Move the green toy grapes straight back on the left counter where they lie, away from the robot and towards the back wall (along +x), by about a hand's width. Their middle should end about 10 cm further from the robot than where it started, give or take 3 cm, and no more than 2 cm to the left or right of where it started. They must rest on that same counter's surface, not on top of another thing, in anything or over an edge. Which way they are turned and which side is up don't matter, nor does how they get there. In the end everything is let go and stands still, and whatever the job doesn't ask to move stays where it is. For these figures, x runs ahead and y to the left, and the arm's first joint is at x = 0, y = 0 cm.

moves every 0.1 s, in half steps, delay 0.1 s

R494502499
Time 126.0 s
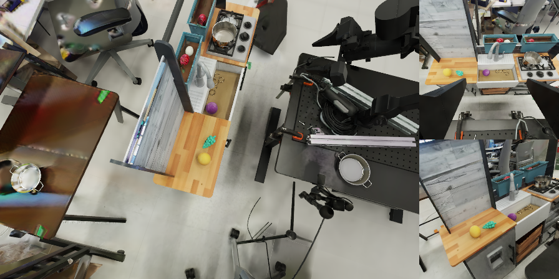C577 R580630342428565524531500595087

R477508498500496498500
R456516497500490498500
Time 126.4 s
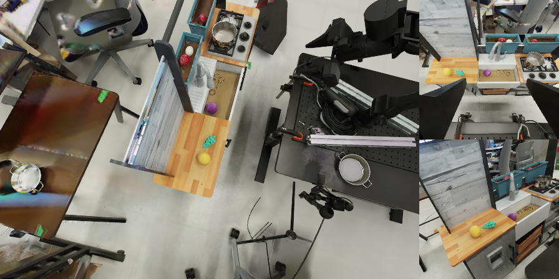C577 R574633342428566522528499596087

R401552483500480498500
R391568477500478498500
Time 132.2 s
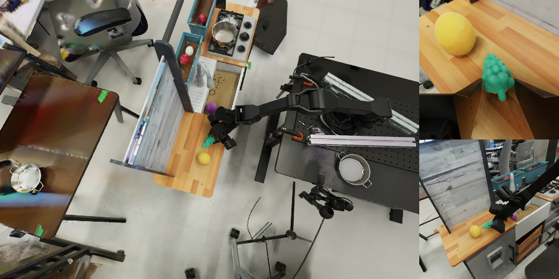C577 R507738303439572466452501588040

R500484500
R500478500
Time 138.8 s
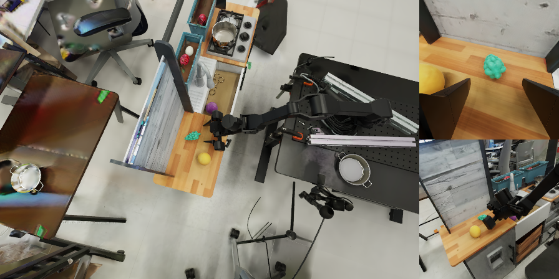C577 R499731309416555498497499600079

R514460499499500504507
R514460499
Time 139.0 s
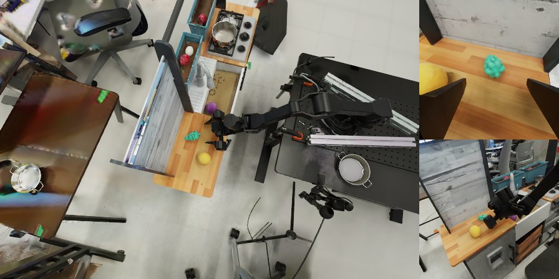C577 R500729309416554498497499600087

R506466501
R498476498
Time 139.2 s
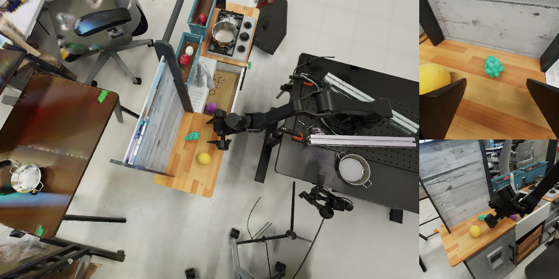C577 R502726309416554498497499600086

R494482499
R494480499
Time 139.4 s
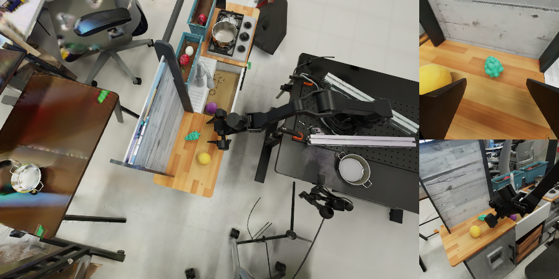C577 R502726309416554498497499600086

R494482499
R494482499
R496486499
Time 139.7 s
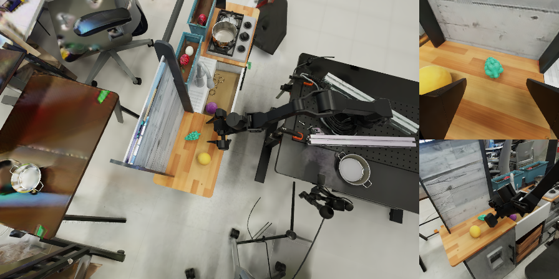C577 R502726309416554498497499600086

R498492500
hold
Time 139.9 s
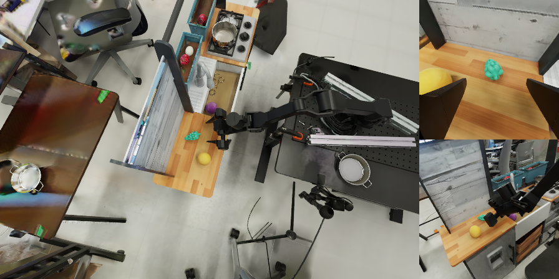C577 R501725309415553498497499600086

hold
hold
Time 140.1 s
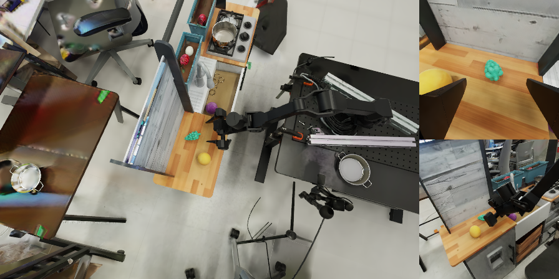C577 R501724309415553498497499600086

hold
hold
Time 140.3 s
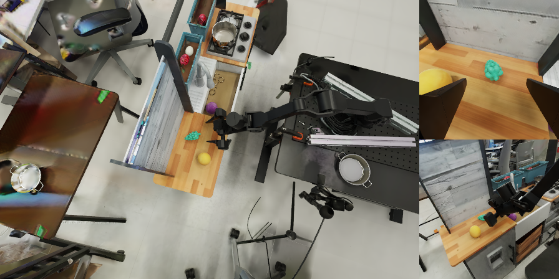C577 R501724309415553498497499600086

hold
hold
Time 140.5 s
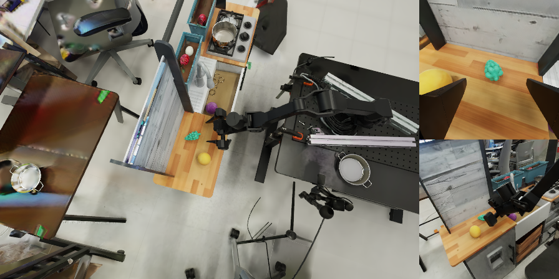C577 R501724309415553498497499600086

hold
hold
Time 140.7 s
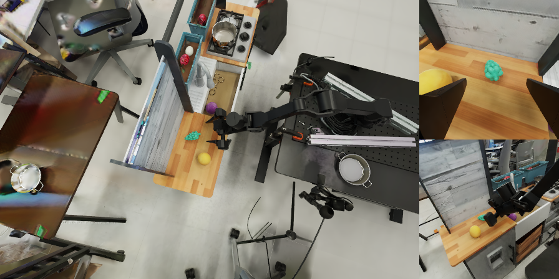C577 R501724309415553498497499600086

hold
hold
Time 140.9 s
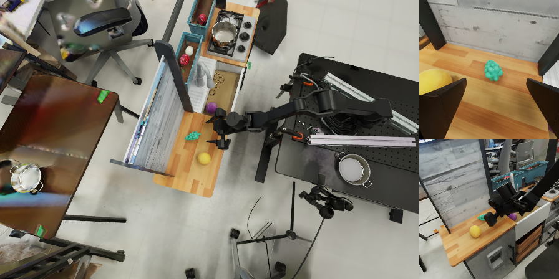C577 R501724309415553498497499600086

hold
hold
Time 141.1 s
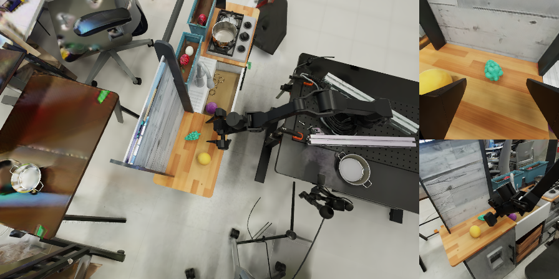C577 R501724309415553498497499600086

done
